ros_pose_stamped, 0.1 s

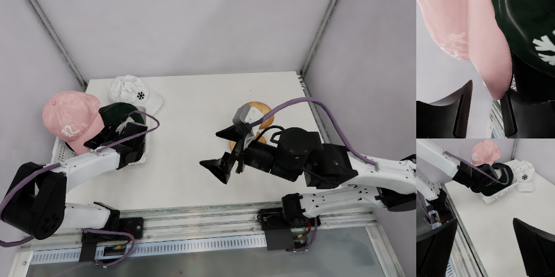R 94 -38 368, 49 87 -9, 87 -49 0, 87. L 260 370 156, 55 81 -20, 15 -32 -94, 37. Camera -190 -9 841, 55 -3 -84, -7 -100 0
right_pose: {position: {x: 0.0939, y: -0.0383, z: 0.3675}, orientation: {x: -0.638, y: -0.372, z: -0.583, w: 0.339}}
right_gripper: {position: 0.0866}
left_pose: {position: {x: 0.2597, y: 0.3697, z: 0.1563}, orientation: {x: -0.765, y: 0.109, z: -0.275, w: 0.572}}
left_gripper: {position: 0.0370}

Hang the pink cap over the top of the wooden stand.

right_pose: {position: {x: 0.0940, y: -0.0383, z: 0.3674}, orientation: {x: -0.638, y: -0.371, z: -0.583, w: 0.339}}
left_pose: {position: {x: 0.2617, y: 0.3739, z: 0.1575}, orientation: {x: -0.762, y: 0.118, z: -0.269, w: 0.578}}
left_gripper: {position: 0.0332}
